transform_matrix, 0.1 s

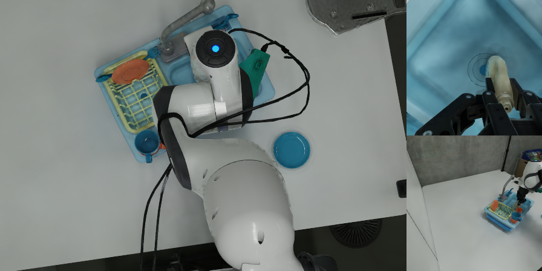R 653 -91 105, 0 -1 -100, -86 51 0, 25. Camera 459 -38 1154, 7 -1 -100, -17 -99 0
matrix: -0.509 -0.861 -0.001 0.653 -0.861 0.509 -0.005 -0.091 0.005 -0.002 -1.000 0.105; gripper: 0.025

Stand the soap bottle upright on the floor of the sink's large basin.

matrix: -0.508 -0.861 -0.009 0.652 -0.861 0.508 0.003 -0.090 0.002 0.009 -1.000 0.127; gripper: 0.066
